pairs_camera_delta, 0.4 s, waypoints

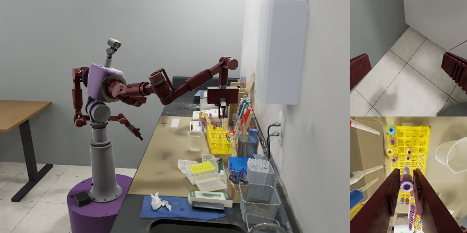R 252 -4 1679, 0 94 35, -100 1 -2, 15. L -332 193 2856, 48 65 59, 55 31 -78, 92. Base. Head -42 33. Camera 762, 0 -94 -34

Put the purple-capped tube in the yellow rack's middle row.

R: position x=+2 y=+34 z=-43 rotation rx=+0.2 ry=-0.1 rz=+2.7 grip=-6 | L: position x=+0 y=+0 z=+0 rotation rx=+0.0 ry=-0.1 rz=+0.0 | base forward=+0 left=+0 turn_left=+0.0 | head pan=+0.1 tilt=-0.1
